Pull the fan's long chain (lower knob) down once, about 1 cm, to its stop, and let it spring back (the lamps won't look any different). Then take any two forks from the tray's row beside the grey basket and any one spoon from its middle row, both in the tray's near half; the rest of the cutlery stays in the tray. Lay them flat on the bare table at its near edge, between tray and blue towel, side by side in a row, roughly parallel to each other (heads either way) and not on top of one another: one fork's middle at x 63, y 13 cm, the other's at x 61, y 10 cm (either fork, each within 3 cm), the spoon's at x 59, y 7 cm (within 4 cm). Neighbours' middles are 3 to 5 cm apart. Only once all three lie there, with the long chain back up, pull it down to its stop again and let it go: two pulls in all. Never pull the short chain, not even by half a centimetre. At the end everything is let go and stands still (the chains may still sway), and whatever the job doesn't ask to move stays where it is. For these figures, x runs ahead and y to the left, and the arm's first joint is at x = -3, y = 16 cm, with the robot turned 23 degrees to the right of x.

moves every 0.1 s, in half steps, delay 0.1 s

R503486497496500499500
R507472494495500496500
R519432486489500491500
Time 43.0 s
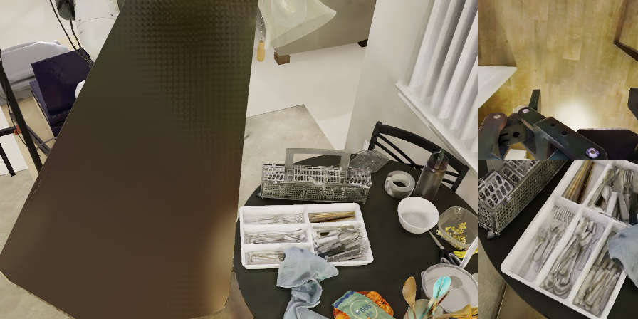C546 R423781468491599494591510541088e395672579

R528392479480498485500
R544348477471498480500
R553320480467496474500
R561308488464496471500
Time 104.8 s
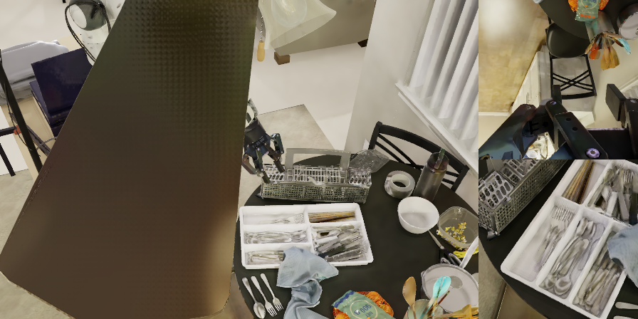C546 R523745478550574455573491568050e402672576

R435336506470498477500
R431338500470500477500
R428338497468502477500
R423340493468504477500
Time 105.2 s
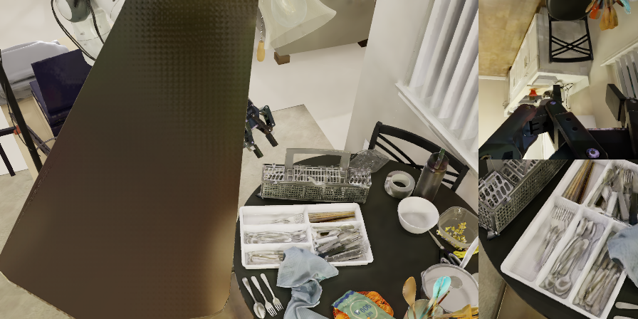C546 R516718476558560445572494569050e392672585

R420344489466506478500
R416348484466510478500
R414352478466512478500
R413356476465512480500
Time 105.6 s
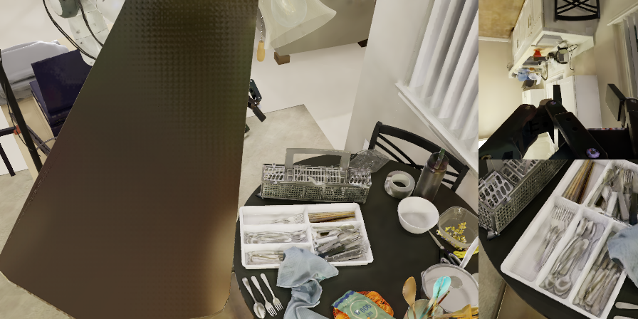C546 R507693472563542434574495567050e386674592

R414356474464514481500
R415352470464514481500
R416348466463514481500
R427346456463514481500
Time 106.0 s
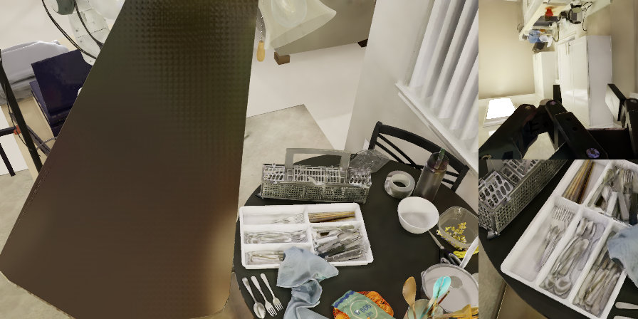C546 R495670466562522424578497563050e384675596

R436348444464514481500
R467376431471512486500
R499402418476508490500
R532438409484506496500
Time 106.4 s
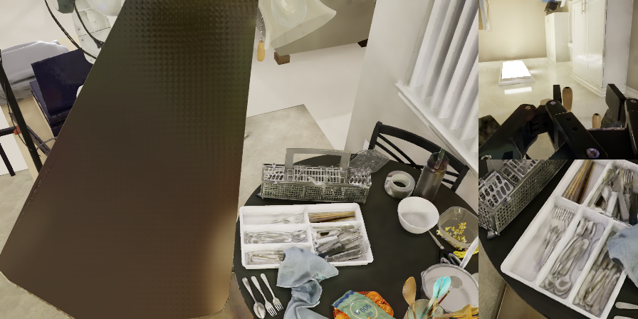C546 R486649457557504418582498557050e388674593

R553460407488502497500
R557476417492500499495
R552480430494500500495
R537482450496500500494
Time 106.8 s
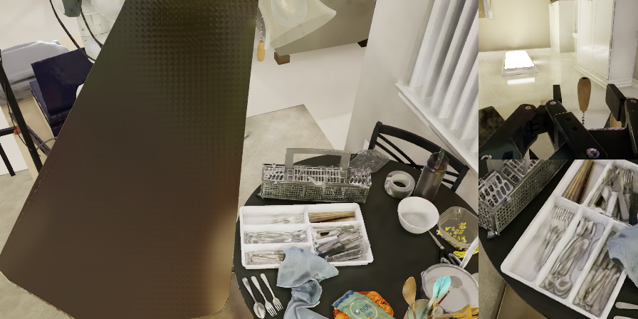C546 R492647446557502418582499557045e394672585

R525482469
R514484486496500500460
R508488497496500500460
R506492500496500500460
